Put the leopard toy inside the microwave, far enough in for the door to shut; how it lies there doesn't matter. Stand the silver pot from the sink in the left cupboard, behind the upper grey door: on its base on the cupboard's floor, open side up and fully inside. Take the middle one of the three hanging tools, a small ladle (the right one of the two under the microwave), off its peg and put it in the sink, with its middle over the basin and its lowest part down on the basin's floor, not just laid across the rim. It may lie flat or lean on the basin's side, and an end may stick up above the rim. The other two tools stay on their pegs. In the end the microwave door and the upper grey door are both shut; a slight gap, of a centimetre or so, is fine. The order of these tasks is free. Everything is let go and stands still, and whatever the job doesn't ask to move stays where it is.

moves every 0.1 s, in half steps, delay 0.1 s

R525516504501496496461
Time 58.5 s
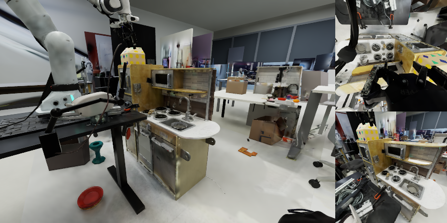C517 R431460530506595530434481572088e344387425

R550532508501494494461
R575546509502490489463
R568542507503492491473
R574546507502492489483
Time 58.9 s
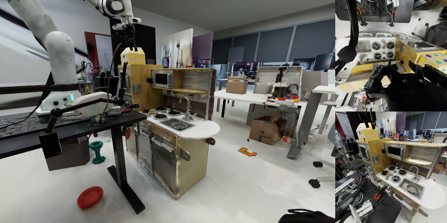C517 R436464531507595531432482571062e346386427

R579546509502490487492
R585548512502488487500
R568538509502490489500
R573538512502490489500
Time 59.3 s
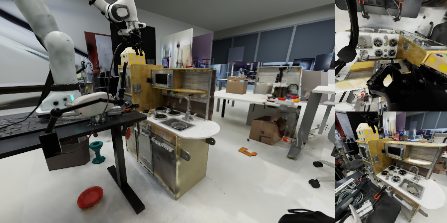C517 R446471532510594532428485568049e353385432

R580536515502490489500
R589540519504488487500
R572530518505492491500
R575534522505490491500
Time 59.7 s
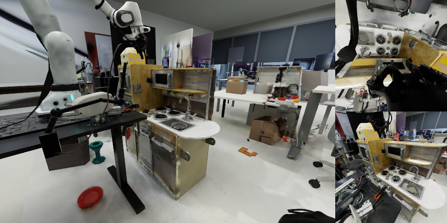C517 R456477532514594532425489565049e359384437

R579536523505490491500
R590540525506488489500
R573532522505492491500
R575536524505490491500
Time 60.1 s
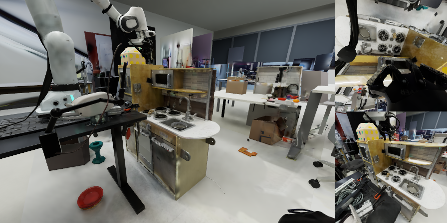C517 R465483533516593534422491562049e366384444

R579538525504490489500
R588540527506488487500
R573532522504492489500
R577536523504490489500
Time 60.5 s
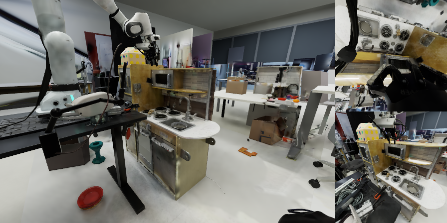C517 R475490535519591536419494558049e373386450

R581538525504490489500
R592542525506488487500
R576532519504492489500
R579540523502494489500
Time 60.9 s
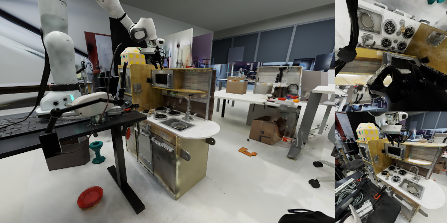C517 R484496537520590538416496554049e380389457

R578542529502494489500
R579542533504494489500
R571542536505496491500
R561538538503496495500
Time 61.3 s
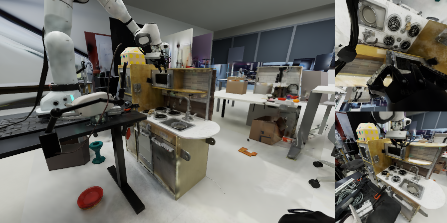C517 R492502539523589539415499552049e387393463

R549532538
R543524537
R536518532
R531512527
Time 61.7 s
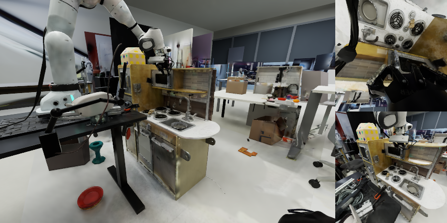C517 R497508543522589539414499551049e393397468

R526506520
R521506517503500495500
R519506517503500495500
R519510517505500495500
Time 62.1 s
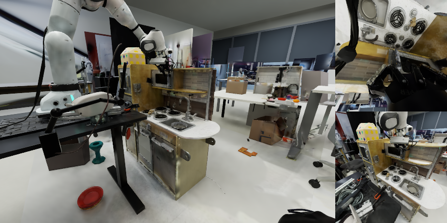C517 R499510545522589539414500551049e395399470

R517512517
R517508513
R516502509
R516496509504500497460
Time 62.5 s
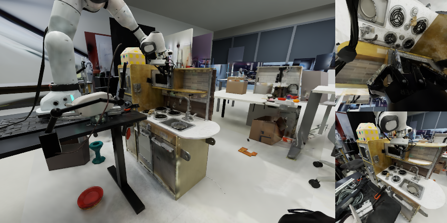C517 R500512546523589539414500551049e396400471

R515494507504498497460
R514494508502498498460
R509498505502500498464
R503500504500500500474
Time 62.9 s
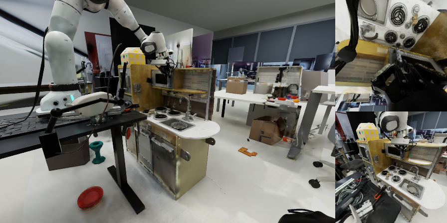C517 R501512547524588540414500551024e397401471

R501502504500500500479
R501502504500500500479
R501502504500500500479
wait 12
R474502488498500500490
R449502472496502503490
R444502469
R418502457492502503490
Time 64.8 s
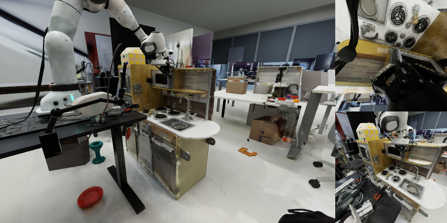C517 R501512547524588540414500552021e396400471

R396502449491502506490
R398502453491500506490
R384502451489498506490
R374502455487498508490
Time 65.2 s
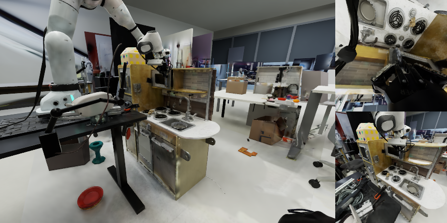C517 R495512543525589539416500555022e393397468

R382502461487496508490
R393502470489496506490
R413502480491494506522
R431502488493494505522
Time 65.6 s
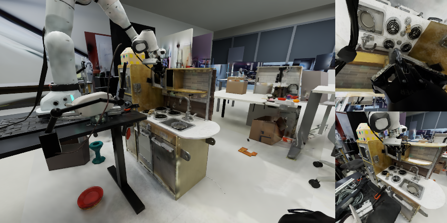C517 R486512538524590536417500556023e387393465

R444502493494492503522
R456500493494496503515
R466498490496498503506
R471496487
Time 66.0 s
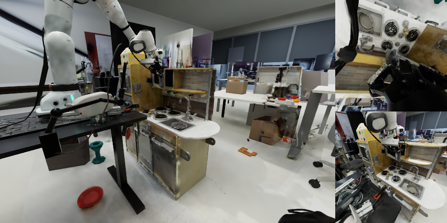C517 R482512539523591535416500554045e385392464

R474496488
R482496491
R489496496
R498496498
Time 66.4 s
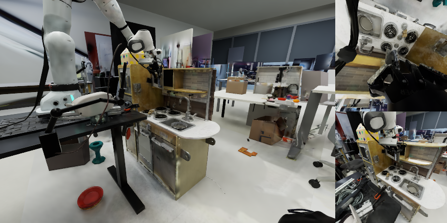C517 R478512537522591534416500554045e384391463

hold
R504498501
R496458499496496503500
R489416496493492505500
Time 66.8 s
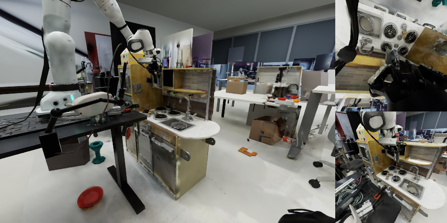C517 R478511537522591534416500554045e382390461

R483374495491490508500
R481348497491488508500
R502366514493482505460
R526396532492474503460
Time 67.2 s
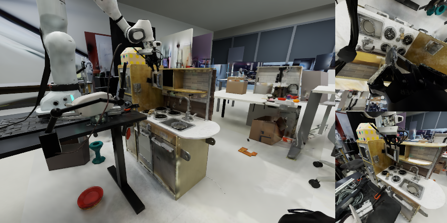C517 R475496535517594530413500549043e377388455

R557448547492468503460
R582488561492462501469
R590512564492462501479
R600524574494462503488
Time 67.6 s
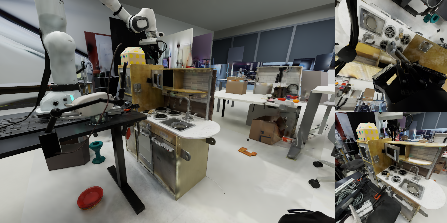C517 R479484538512595528407501537008e377388454

R605526579497460505500
R601520578499462504500
R580540565501458504500
R556560553503452504500
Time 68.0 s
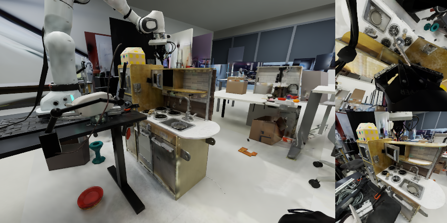C517 R490485545507597525402502521001e387393464

R536586543505462503500
R524602534507476503500
R518594531509486503500
R518568531510492500500
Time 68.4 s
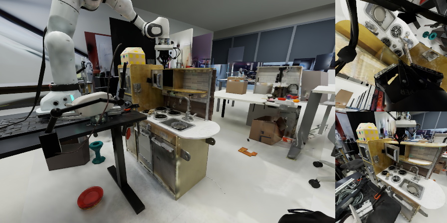C517 R493496547501597523400500506001e394398470

R517546530512494498500
R486524527512490498500
R455512524514486500500
R429508522516482499500
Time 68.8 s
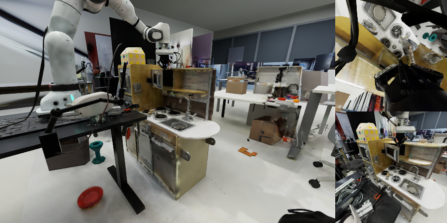C517 R492502548500597523400499503001e396400472

R410504518516480499500
R400500511516480499500
R396498508514480498500
R395498512514480498500
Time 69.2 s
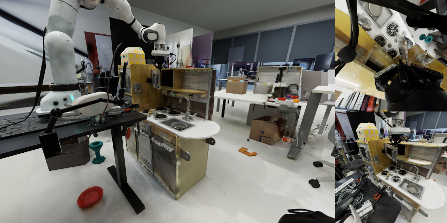C517 R481503550497597526400498494001e391397469

R394500518512480498500
R394502522512482498500
R397502526510484498500
R403502529510486498500
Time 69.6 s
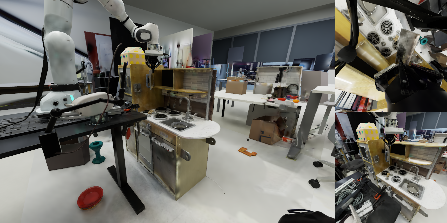C517 R466502551494596526401498486001e384392464

R414502529510488496500
R439502525510492496500
R451502523510494496500
R461502521510496498500
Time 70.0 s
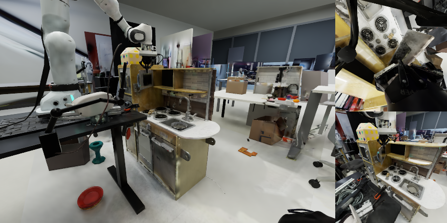C517 R453502553493596526402498479001e379390462

R465502522510498498500
R470502524510498498500
R474502525508500499500
R476502524508500499500
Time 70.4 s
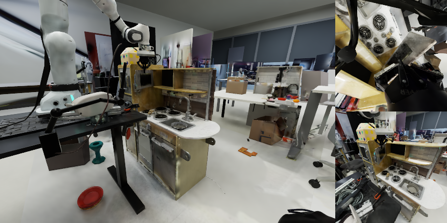C517 R448502554492596527403498477001e377389460

R478502524508500499500
R480502524508502499500
R479502522508502499500
R485502521508502499500
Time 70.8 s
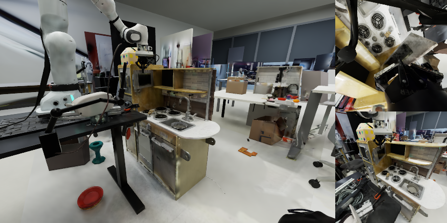C517 R445502555492596527403498476001e376388460

R491500520508502499500
R497500517508502499500
R499500516508504499500
R499502518508504499500
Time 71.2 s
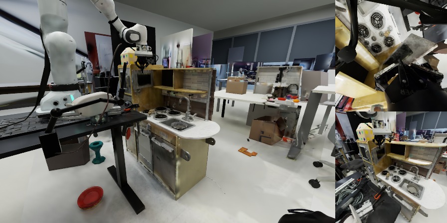C517 R444502556492596527403498475001e376388460

R501502518508504499500
R498502514508502499500
R500502510
R503502504
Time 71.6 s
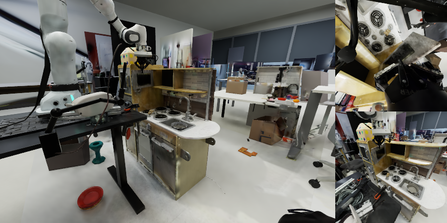C517 R443502557493595529403500477001e375388460

R504500499
R506500499
R504500499
hold
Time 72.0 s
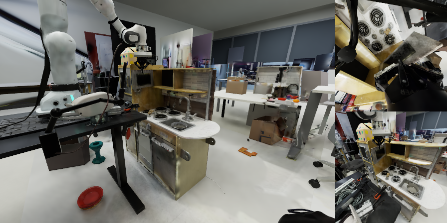C517 R443502558493595530403500477001e375388460

hold
hold
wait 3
R524508484504502501500
R547516466511504502500
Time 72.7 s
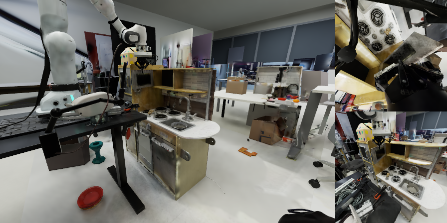C517 R443502558493595531403500477001e376388460

R566524450515504504500
R575540442517506503540
R576550444517508503540
R565552454515508504540
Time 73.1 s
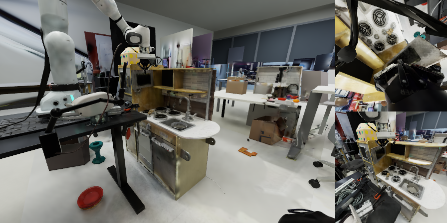C517 R452505551492592539402500479008e378389459

R551568467514510502540
R541580477516512501540
R532586484516512501540
R524594488514514502536
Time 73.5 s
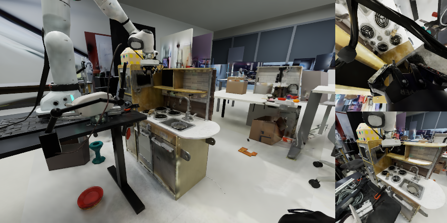C517 R460513545493587548401500485044e383391461

R523598492514514500527
R520598497514516500518
R516602499514514500509
R516602501512514500500
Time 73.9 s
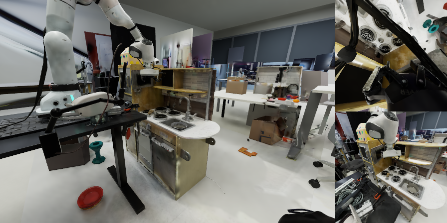C517 R463527543497583556400500494076e391395466

R519600505512512500500
R518600513512510500500
R520600521510508500500
R518598523510508498500
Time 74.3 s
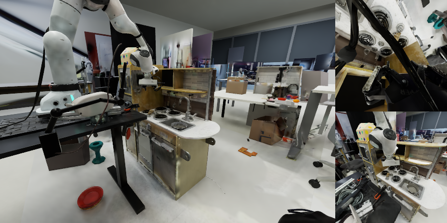C517 R462542541500579561400500501076e399401470

R511600529508506499500
R505600532506504499500
R504596534
R507572531
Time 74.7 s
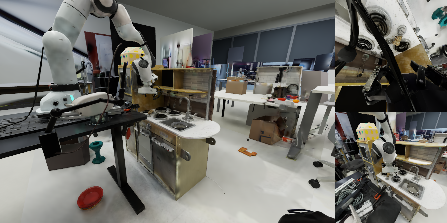C517 R461555543502577564400499505076e406409474

R507562529
R509552527
R506546525
R506544523
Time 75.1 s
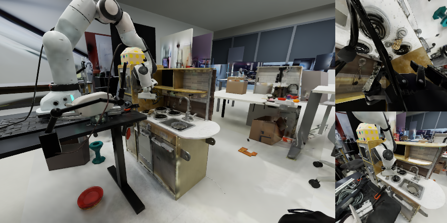C517 R460564545502577564400499505076e411415478

R506538521
R506534521e500530535
R506528521e494526538
R505526519
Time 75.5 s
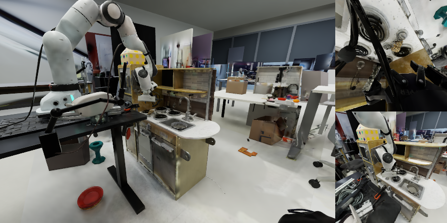C517 R460569546503577564400499506076e413419480

R504524522
R505522519
R509518517
R510512512
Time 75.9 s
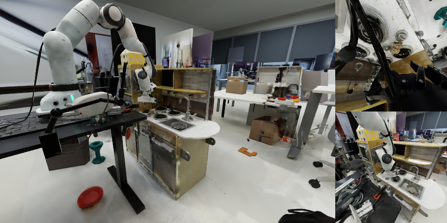C517 R459572547503577563400499506076e412421482

R512508512
R512504512
R511504514
R511504514e491508520
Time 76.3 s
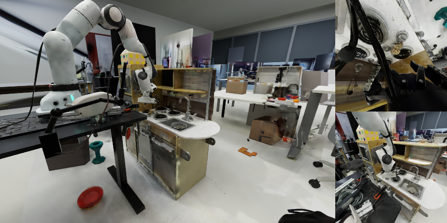C517 R459573547503577563400499506076e413422483

R506504511
R503504508
R501504504
hold
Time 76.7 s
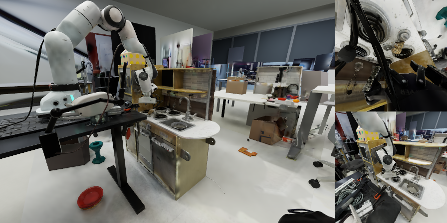C517 R460573549503577564400500504076e412423485

hold
hold
hold
hold
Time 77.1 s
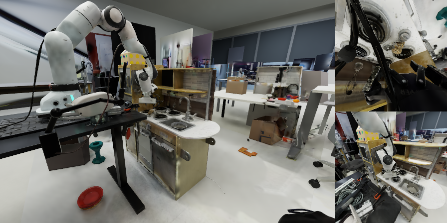C517 R460574549503577564400500504076e412423485

hold
hold
hold
hold
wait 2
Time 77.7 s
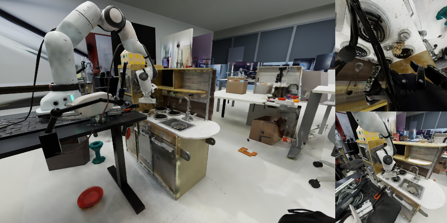C517 R460574549503577564400500505076e412423486

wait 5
R500522512
R500546522
R502546522
R502560526e503554540
R505562528e500558545
